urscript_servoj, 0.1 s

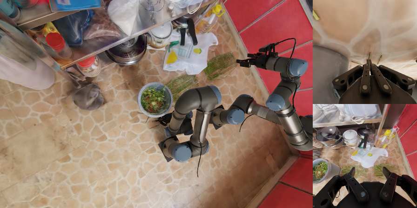R joints -73 -53 -111 -76 81 15, 374 -316 582, 51 0 -86, -2 -100 -1, 88. L joints -107 -143 -157 26 130 -277, 229 220 26, 15 63 -76, -97 22 0, 2. Camera 415 509 1404, -4 -25 -97, -47 -85 24
servoj([-1.2654, -0.9266, -1.9448, -1.3221, 1.4188, 0.2702]) # right
rq_move(0) # right
servoj([-1.8761, -2.4875, -2.7456, 0.4572, 2.2689, -4.8344]) # left
rq_move(248) # left

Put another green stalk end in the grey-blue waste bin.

servoj([-1.9332, -2.3202, -2.7724, 0.2703, 2.2640, -4.9077]) # left
rq_move(249) # left
